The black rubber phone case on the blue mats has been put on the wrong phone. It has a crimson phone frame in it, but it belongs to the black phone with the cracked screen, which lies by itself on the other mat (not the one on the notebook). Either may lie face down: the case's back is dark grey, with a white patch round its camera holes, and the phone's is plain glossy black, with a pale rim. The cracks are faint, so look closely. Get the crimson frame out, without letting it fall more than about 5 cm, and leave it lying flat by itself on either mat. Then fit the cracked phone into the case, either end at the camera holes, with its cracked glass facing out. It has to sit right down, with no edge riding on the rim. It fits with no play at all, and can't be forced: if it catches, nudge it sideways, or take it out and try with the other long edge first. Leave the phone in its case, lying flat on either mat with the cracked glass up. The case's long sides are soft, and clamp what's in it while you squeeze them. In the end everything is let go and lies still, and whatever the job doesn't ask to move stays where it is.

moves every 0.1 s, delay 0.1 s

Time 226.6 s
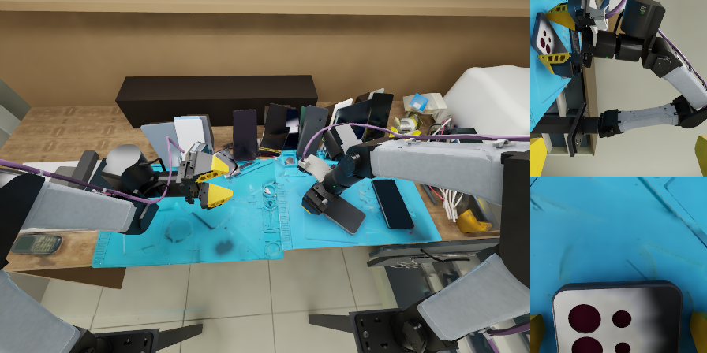C558 R542644320481597516565500576088 L484606306600500506500400500092

R500500500500500500490
R500500500500500500490
R500499500500500500490
R500500500500499500490
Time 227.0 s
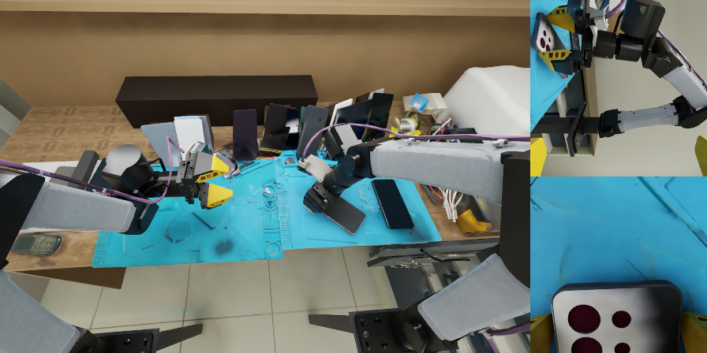C558 R542644320481597516565500576077 L484606306600500506500400500092

R500499500500499500495
R500499500500500500495
R500500500500500500495
R500500500500500500505
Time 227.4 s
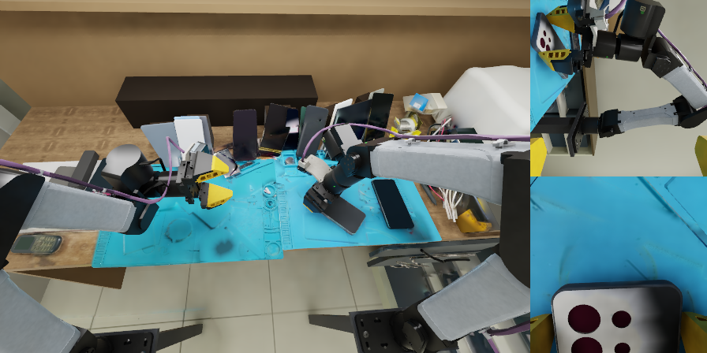C558 R542644320481597516565500576077 L484606306600500506500400500092

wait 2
R500490500
R500480500
R504471500500501500500
R507463501501503500500
R529462502503513498500
R551465501504522497500
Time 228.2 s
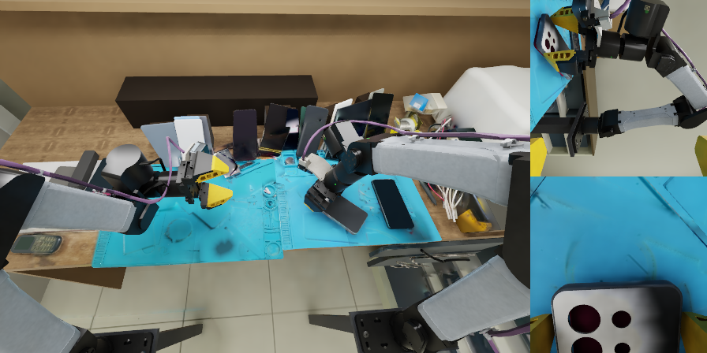C558 R542640320482597515566501575077 L484606306600500506500400500092

R575472500504532495500
R588482495503537493500
R591488490501539493500
R589489490501539493500
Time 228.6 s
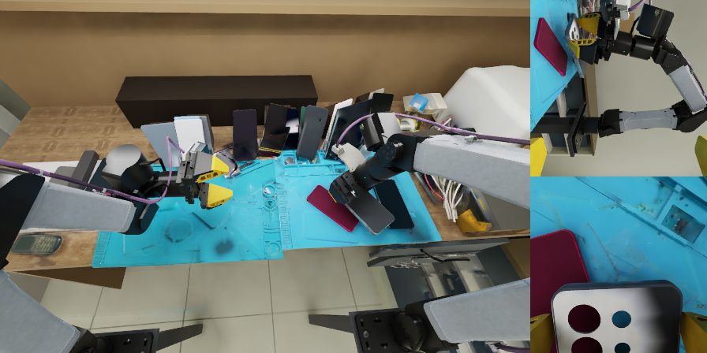C558 R567634321493597524587495549077 L484606306600500506500400500092

R582489492502537493500
R575490493503534493500
R551498493503524495500
R530505494502515496500
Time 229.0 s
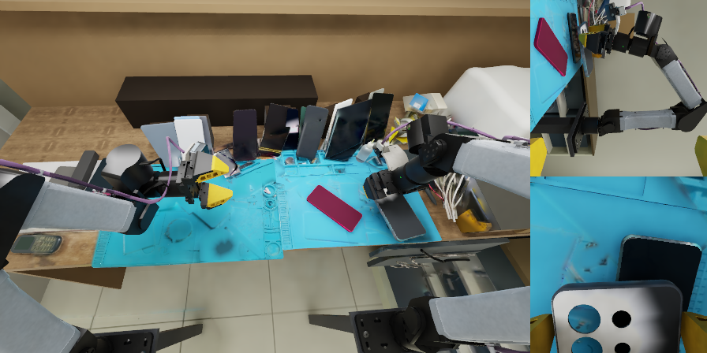C558 R589634320506597524598490519077 L484606306600500506500400500092

R514504498503508497500
R508499503504505498500
R507496505504504498500
R506495504503504499500
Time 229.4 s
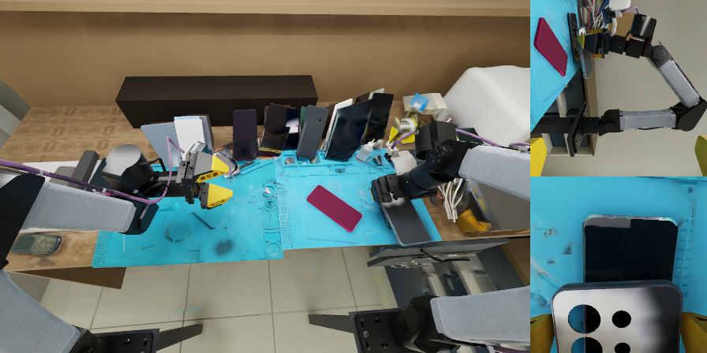C558 R593636318509597523599488512077 L484606306600500506500400500092

R505496502503503499500
R505496502503503499500
R505496502502503499500
R504495501502502499500
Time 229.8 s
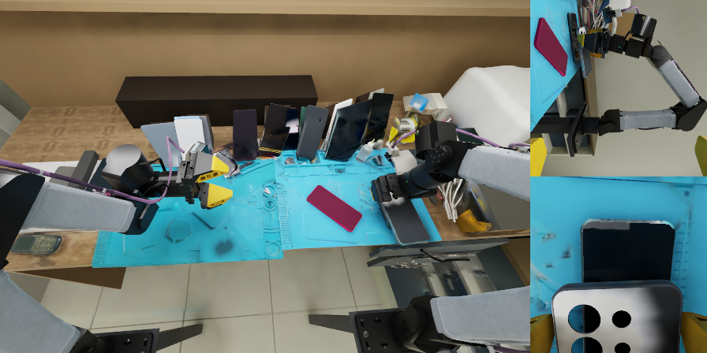C558 R593636319509597524599488511077 L484606306600500506500400500092

R503496501
R502496501
R501496501
R501496501
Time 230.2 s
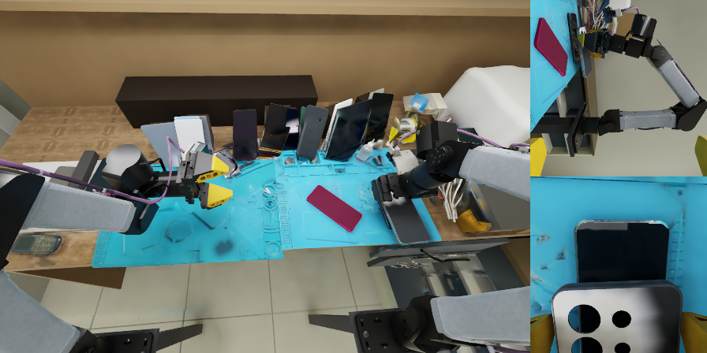C558 R594636319510596525599487509077 L484606306600500506500400500092

R500497500
hold
hold
hold
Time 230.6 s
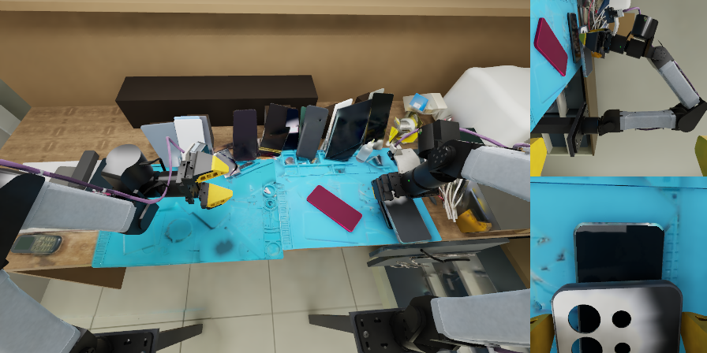C558 R594635319511596526599487509077 L484606306600500506500400500092

hold
R495502508500500498500
R490503516500500497500
R487504523500501496500
R484504528500500496500
R488504526500501496500
